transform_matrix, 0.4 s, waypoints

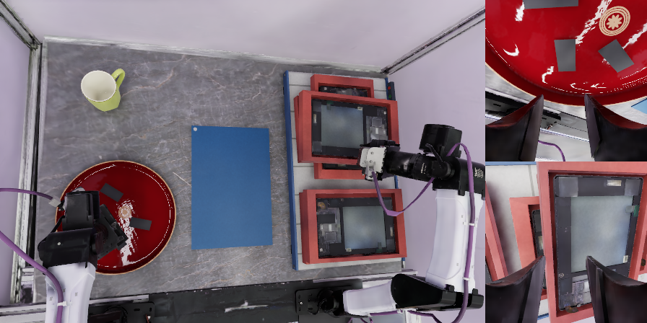R 422 -320 207, 28 49 -83, 95 -4 29, 44. L 207 313 84, 1 3 -100, 57 -82 -1, 44. Camera 307 171 900, 13 -23 -96, -1 -97 23
right matrix: -0.108 0.955 0.277 0.422 0.869 -0.045 0.492 -0.320 0.483 0.294 -0.825 0.207; gripper: 0.044
left matrix: 0.824 0.566 0.014 0.207 0.566 -0.824 0.025 0.313 0.026 -0.013 -1.000 0.084; gripper: 0.044

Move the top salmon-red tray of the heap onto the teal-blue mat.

right matrix: -0.036 0.990 0.137 0.416 0.872 -0.036 0.488 -0.350 0.488 0.137 -0.862 0.152; gripper: 0.045
left matrix: 0.823 0.568 0.019 0.207 0.567 -0.823 0.025 0.313 0.030 -0.010 -1.000 0.084
